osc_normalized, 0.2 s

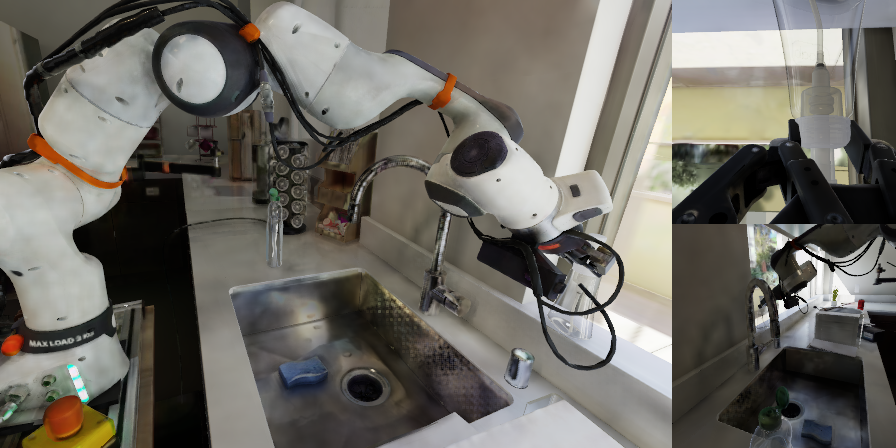R 808 -358 233, 83 -10 -55, 12 99 0, 38. Camera 169 -626 455, 44 84 -31, 89 -45 6

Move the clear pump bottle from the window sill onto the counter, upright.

[-0.018, 0.003, 0.047, 0.000, 0.000, 0.000, 0.99]
